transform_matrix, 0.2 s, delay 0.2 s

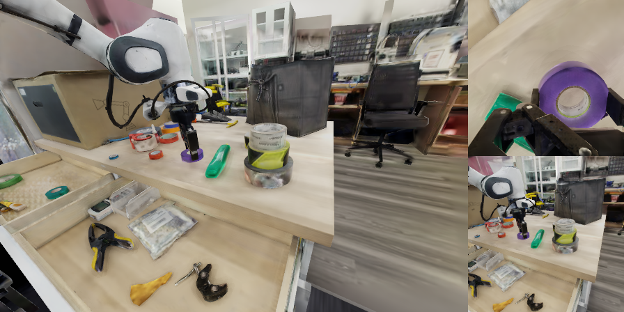R 647 -248 53, 2 1 -100, 62 79 2, 69. Camera 269 -600 281, 79 42 -44, 43 -90 -7
matrix: -0.787 0.617 0.020 0.647 0.617 0.787 0.010 -0.248 -0.010 0.021 -1.000 0.053; gripper: 0.069

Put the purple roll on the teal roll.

matrix: -0.787 0.617 -0.002 0.641 0.617 0.787 0.000 -0.250 0.001 -0.001 -1.000 0.057; gripper: 0.029
